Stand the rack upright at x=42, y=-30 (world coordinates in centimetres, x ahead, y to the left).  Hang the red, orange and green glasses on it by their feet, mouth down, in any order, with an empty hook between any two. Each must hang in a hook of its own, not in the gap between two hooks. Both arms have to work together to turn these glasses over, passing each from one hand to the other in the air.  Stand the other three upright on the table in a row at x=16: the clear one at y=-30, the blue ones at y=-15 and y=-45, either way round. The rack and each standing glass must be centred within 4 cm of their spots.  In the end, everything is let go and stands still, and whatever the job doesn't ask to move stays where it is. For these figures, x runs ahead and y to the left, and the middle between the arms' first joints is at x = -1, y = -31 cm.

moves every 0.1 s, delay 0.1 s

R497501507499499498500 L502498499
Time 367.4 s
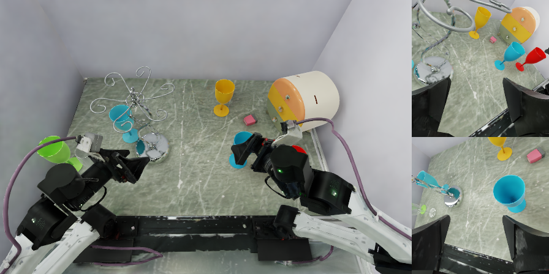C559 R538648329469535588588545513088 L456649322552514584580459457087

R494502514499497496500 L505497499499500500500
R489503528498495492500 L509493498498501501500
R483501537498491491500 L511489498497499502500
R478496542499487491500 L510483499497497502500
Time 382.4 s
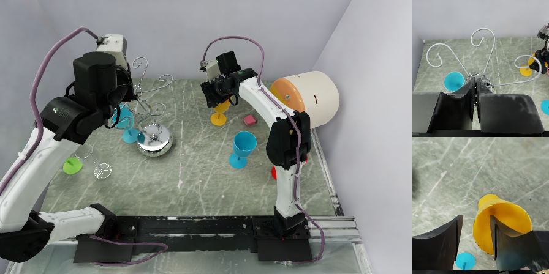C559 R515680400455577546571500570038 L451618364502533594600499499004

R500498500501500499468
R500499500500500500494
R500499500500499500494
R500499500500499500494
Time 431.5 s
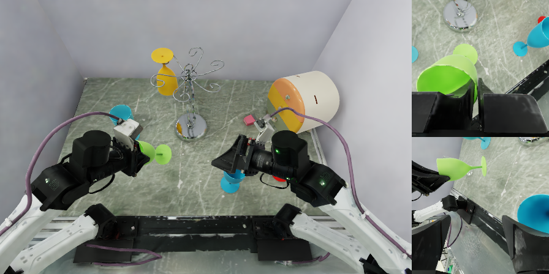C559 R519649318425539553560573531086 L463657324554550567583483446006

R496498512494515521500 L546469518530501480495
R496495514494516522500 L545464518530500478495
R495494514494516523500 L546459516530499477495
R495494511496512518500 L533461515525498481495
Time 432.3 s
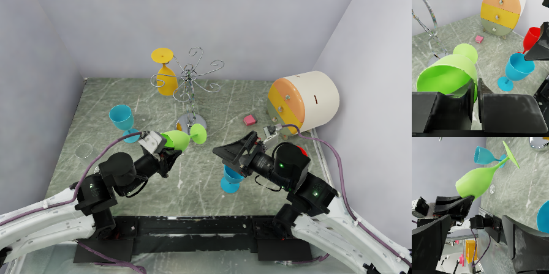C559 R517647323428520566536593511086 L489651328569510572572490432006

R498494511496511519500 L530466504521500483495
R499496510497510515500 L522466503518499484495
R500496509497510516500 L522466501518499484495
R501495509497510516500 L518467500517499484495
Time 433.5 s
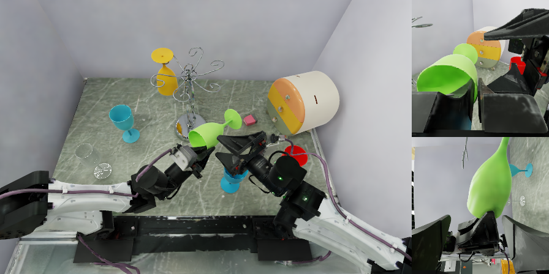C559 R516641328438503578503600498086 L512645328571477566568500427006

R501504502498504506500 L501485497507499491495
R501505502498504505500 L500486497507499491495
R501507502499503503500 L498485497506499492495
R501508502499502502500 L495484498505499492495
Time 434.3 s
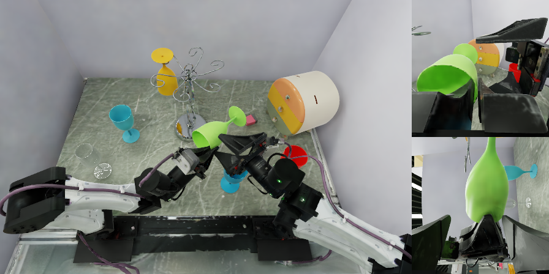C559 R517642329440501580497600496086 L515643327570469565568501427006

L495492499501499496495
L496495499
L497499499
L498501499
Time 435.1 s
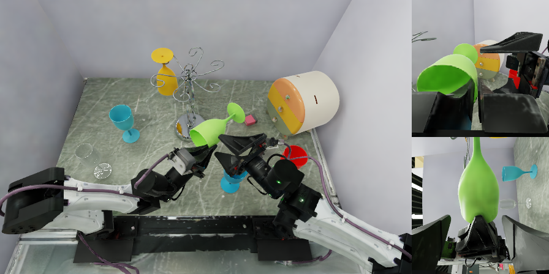C559 R517642329441500580496600496086 L513641327568465565569499428006

L501502500
L501502500
hold
L501502500
L501502500
R497501505
R494500510501500500500 L501502500
R489500517502499500500
R486499521
R489496517503499501500
R489491512504498502500
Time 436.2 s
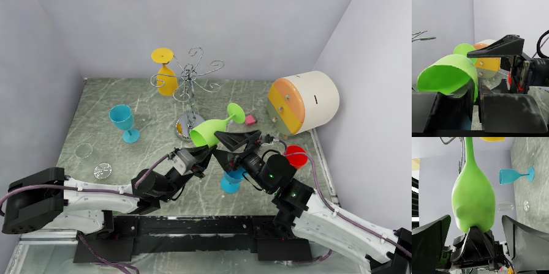C559 R514645334441503581498600495086 L513641327568466565569500428006

R491487510504498503500
R491489511504498502500 L501498499
R492487511504499502500 L501498499
R494488508503499501500 L501498498
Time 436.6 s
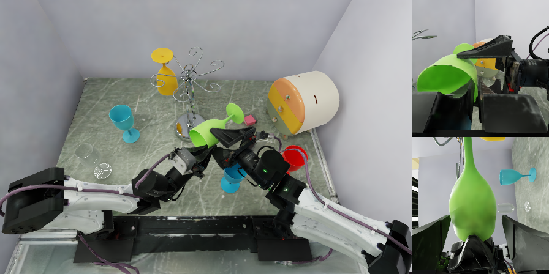C559 R511645336440501580496600496086 L513642328567467566570499429006

R495488508503499501500 L502498498
R495489509 L502497498
R494490510 L502497498
R493489510 L501497498
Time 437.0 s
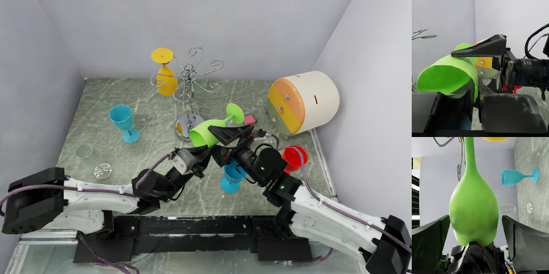C559 R509645338440500580495600497086 L513642327567467566570500428006

R495489508 L500497499
R497491506 L500497500
R499492504 L500498500
R499492504 L499497500
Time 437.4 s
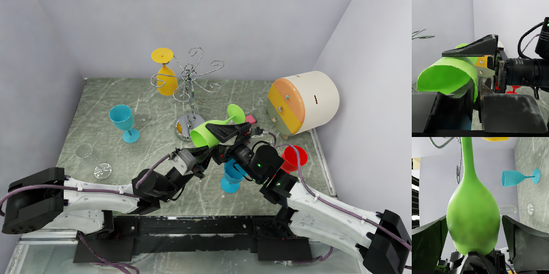C559 R508645340440500580495600496086 L514642327568467565569500428006

R499492504 L499497501
R499492504 L499498501
R499493503 L499498501
R500494501 L499499501
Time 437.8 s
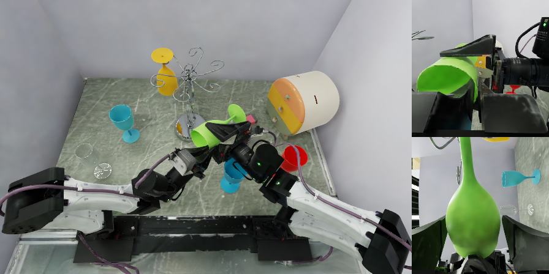C559 R508644340440500580496600497086 L514641327569466564568500427006

R500496500 L499501502
L499501502
L499502502
L499502502
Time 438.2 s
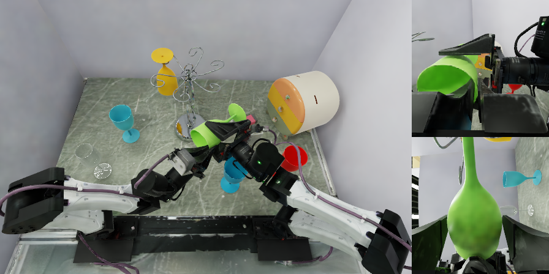C559 R507643340439500580496600498086 L514641327568465564568500427006

L499501502
L499501502
L499501502
L500501501
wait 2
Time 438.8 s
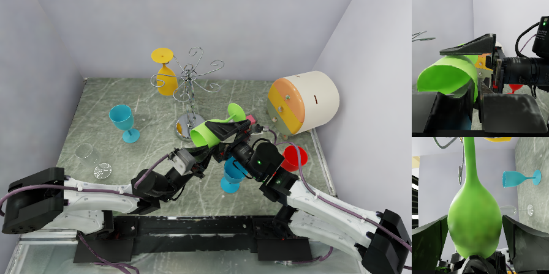C559 R507643340439500580497600498086 L513641327568465565569499427006

hold
hold
hold
hold
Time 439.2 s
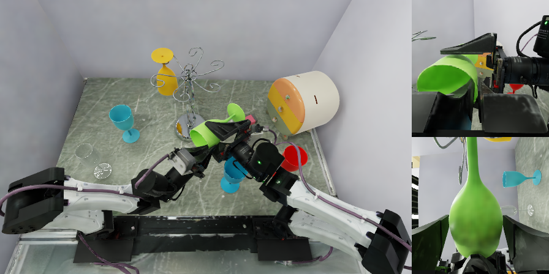C559 R507643340439500580496600498086 L513641327568466565569499428006

hold
hold
hold
hold
R500500500500500500460
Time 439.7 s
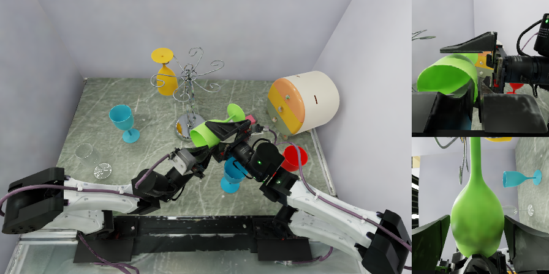C559 R507643340439499580496600498086 L513641327568466565569500428006

R500500500500500500460
R500498500500500501460
R500498500500500501460
R500498500500500500460
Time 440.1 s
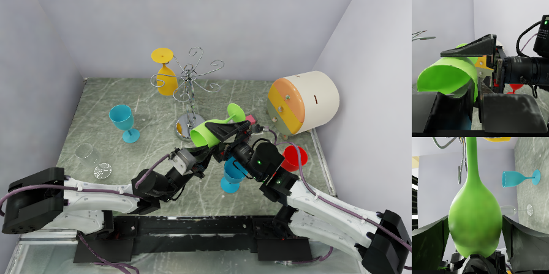C559 R507644340439500580497600497080 L513641327568466565569500428006

L500500500501500500524
R500498500 L500500500501500500524
R500498500 L500500500501500500522
hold
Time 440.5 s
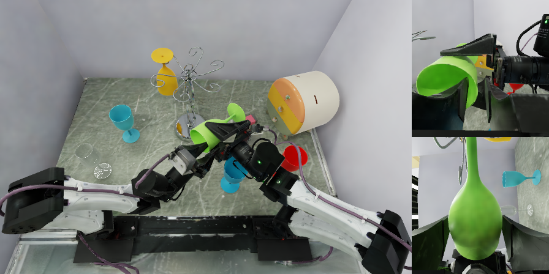C559 R507643340439500580497600498080 L513641327568466565569500428027

hold
hold
hold
R501500501 L498501497
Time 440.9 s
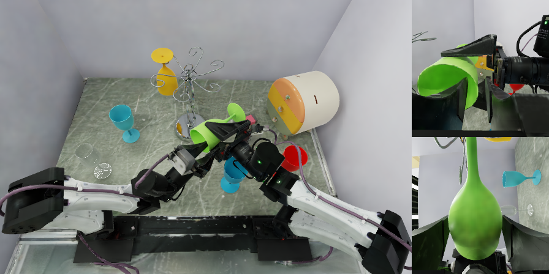C559 R507643340439500580497600497080 L513640327567465565569500428029

R502500502 L495502494
R505500506 L486502487
R507501509502500499490 L477501480499500501500
R510502515505498496490 L467505483497499504500
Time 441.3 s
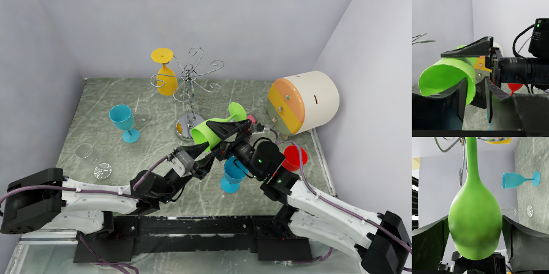C559 R509643342440500580497600497080 L512639325568463564568500427029

R510504519509495492490 L465511490495498507500
R510506525514492486490 L466521504491496512500
R509506527518489483490 L469533513489496517500
R509503526522486481490 L471542519486496520500
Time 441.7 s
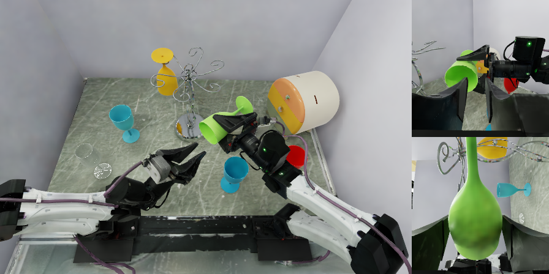C559 R515646351442502581505600501080 L501632320567461563568497426029

R509501524525485481490 L471548520484496522500
R509500523527483481490 L473551516482499523500
R509501523528483480490 L473549513481500523500
R510501525528482480490 L470544512481500522500
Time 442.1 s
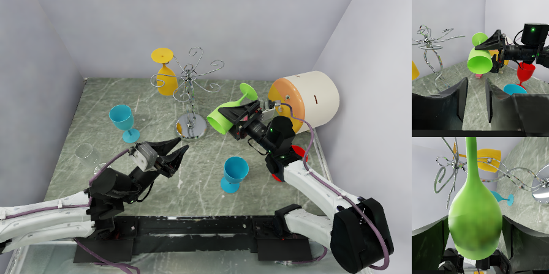C559 R521649362435501576522596517080 L489637326566475571573499432029

R511501526528483480490 L467537510480500520500
R509501527528483481490 L464535508479500520540
R509503528528484481490 L461534506478500520540
R504503518522487486490 L473534501480502516540
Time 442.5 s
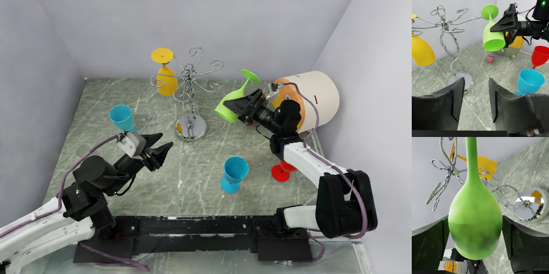C559 R526650374426498568535585540080 L477640331564493577577501436053

R503503519521488486490 L472534497479502515521
R503503522521488486490 L470533495478502515516
R503502522519490488490 L472526495481501512506
R504505527519491488490 L467522496482500512500
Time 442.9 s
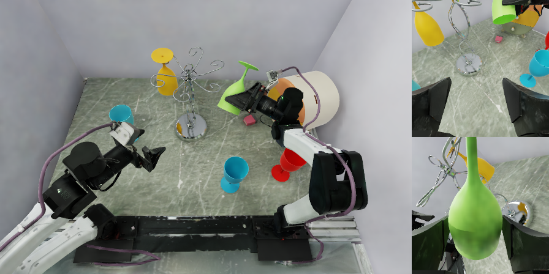C559 R528650382419496559539571558080 L466645334560513579579502439086

R504507529519491488490 L468526493481501513500
R502505526517491489490 L473525493482502512500
R501505529517491489490 L468525495482500512500
R501507529517491488490 L468525492481502512500
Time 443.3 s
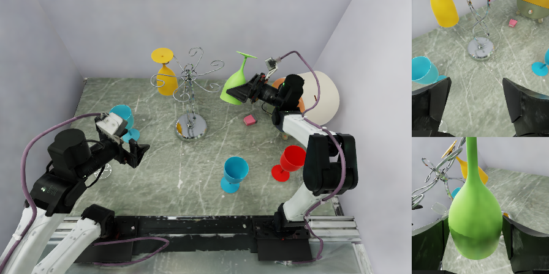C559 R530649392415494552541555573080 L454648335553529579582503444086

R499508527514492489490 L471522492483502511500
R499511529513492490490 L466520492483501511500
R498513528512492490490 L468520490482503510500
R498513527511492490490 L468519489483502509500
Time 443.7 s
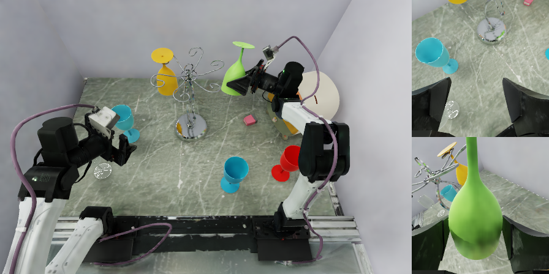C559 R530646401411493544539537584080 L442652336546545576585504447086

R495512527512492490490 L465518490483501509500
R494512526512492490490 L466519488483503508500
R492511525511492491490 L466516488483502507500
R489511524511492491490 L464517488483502506500
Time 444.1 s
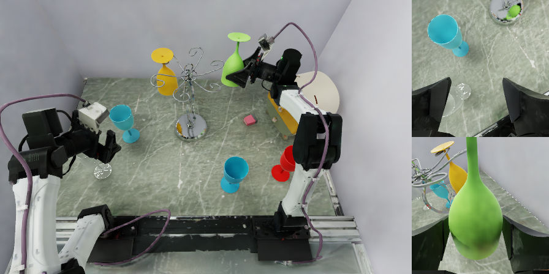C559 R529644411407494537535518592080 L429655337537560571587506450086

R486511521510492491490 L465518487483503505500
R484511519510492491490 L467517486485503504500
R484514510505494494490 L481512487489503502500
R481516506503494494490 L487511487490504501500
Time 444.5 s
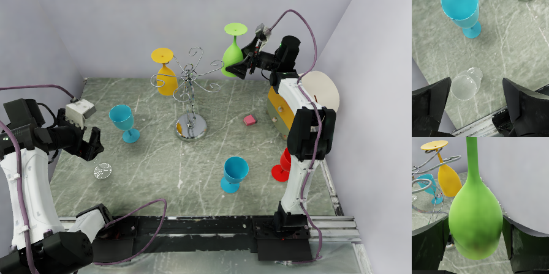C559 R528641419405496532532500595080 L415659337530572562588505452086

R480517503502494495490 L490508487491504501500
R481513505503494495490 L485508488491502500500
R482514504502494496490 L485511489491500500500
R484515503501495496490 L489511487491500499500
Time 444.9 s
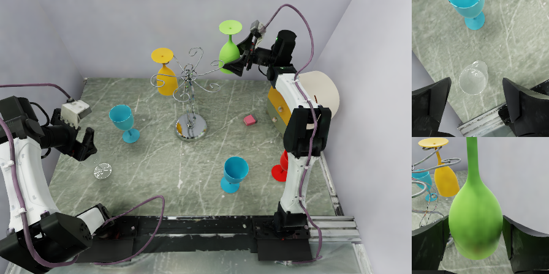C559 R525639422404497528529491595080 L409661337529576558586505449086

R485516502499495497490 L493508488492500500500
R487518500497496497490 L496505489493500499500
R486518499497496498490 L496505489493500499500
R486517499497496498490 L496506488493499498500
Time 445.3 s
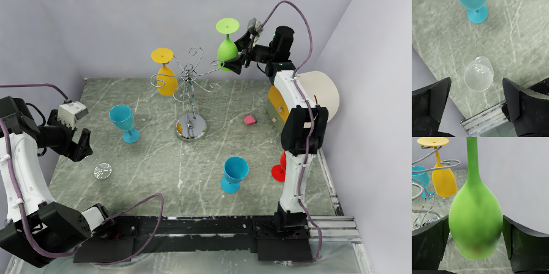C559 R523639423404498526526485595080 L406663336528579555586505449086

R485516500498496498490 L495507488493499498500
R485515500498496498490 L495507488492499498500
R486516499497496498490 L497506488493499498500
R488517498496497498490 L500504489494499498500
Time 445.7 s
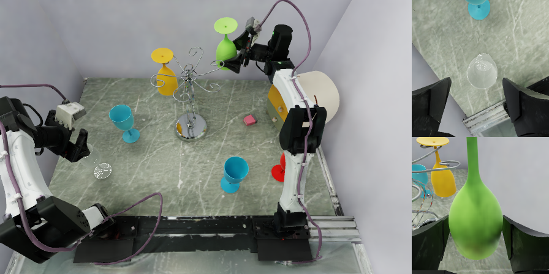C559 R522638424403499525525482595080 L403664336528580553586505448086

R489518498495497498490 L502504488495499498500
R490519497494497499490 L504503489495499497500
R490518497495497499490 L504503489495499497500
R490518497495497499490 L504503489495498497500
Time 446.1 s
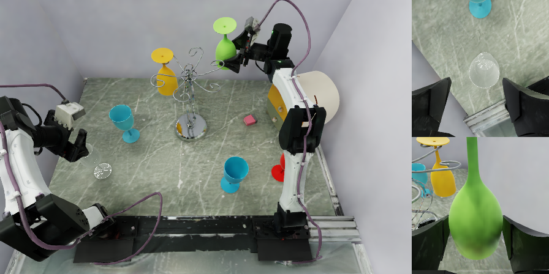C559 R521638424403499525524481595080 L403664336527580553585505448086

R491517498495498499490 L504503490495499497500
R494515498495498500490 L503502493496499498500
R498509499497499500490 L502501495
R501503499
